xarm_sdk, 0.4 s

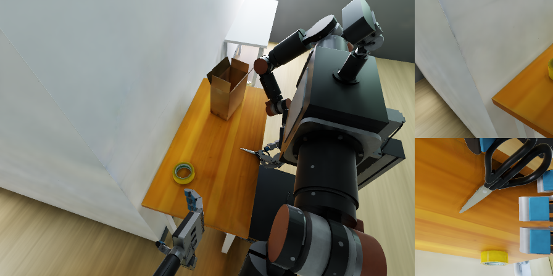R 119 -74 19, 84 9 -53, -5 -97 -24, 42, tips -98 -60 140, -117 -137 144, -70 -123 129, -45 -139 126. L 390 473 164, 94 -1 -34, -1 -100 2, 144, tips -104 36 147, -157 205 127, -127 221 127, -94 233 128. Camera 194 601 942, 22 -57 -79, -93 -36 0
right.set_servo_cartesian([118.7, -74.4, 19.1, -155.8, -54.2, -23.2])
right.set_gripper_position(250)
right.move_thumb(-98.4, -59.7, 139.7)
right.move_index(-117.0, -137.2, 144.1)
right.move_middle(-70.4, -122.8, 129.3)
right.move_ring(-44.7, -139.0, 126.1)
left.set_servo_cartesian([389.6, 473.4, 163.8, 177.4, -70.3, 2.0])
left.set_gripper_position(843)
left.move_thumb(-104.4, 35.5, 147.2)
left.move_index(-157.1, 204.9, 127.1)
left.move_middle(-126.5, 221.1, 126.6)
left.move_ring(-93.8, 233.0, 127.5)

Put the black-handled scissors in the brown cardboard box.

right.set_servo_cartesian([118.9, -74.4, 30.9, -155.7, -54.2, -23.3])
right.set_gripper_position(238)
right.move_ring(-45.0, -139.6, 126.5)
left.move_index(-157.2, 205.0, 127.0)
left.move_middle(-126.8, 221.5, 126.3)
left.move_ring(-94.1, 233.6, 127.2)
